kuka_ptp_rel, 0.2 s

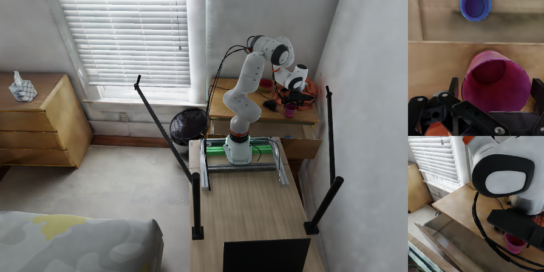R joints -54 15 0 -136 3 152 -51, 300 -418 68, 1 -1 -100, 11 99 -1, 89. Camera -1206 252 1310, 71 -2 -71, -3 -100 0

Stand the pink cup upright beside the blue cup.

PTP_REL {A1 0.11, A2 -0.06, A3 -0.07, A4 -0.01, A5 0.07, A6 -0.05, A7 0.02}
